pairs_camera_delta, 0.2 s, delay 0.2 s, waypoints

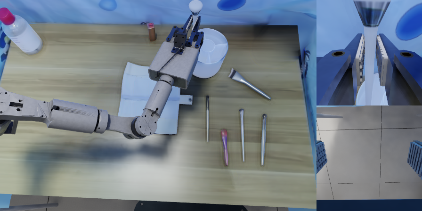R 547 80 618, 3 34 94, 9 -94 33, 81. L 96 -224 686, 38 -82 43, 92 29 -26, 12. Camera 768, -5 -33 -94

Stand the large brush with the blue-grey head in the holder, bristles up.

R: position x=+0 y=+0 z=+0 | L: position x=+1 y=+3 z=+22 rotation rx=-0.5 ry=+0.5 rz=-0.2 grip=-12
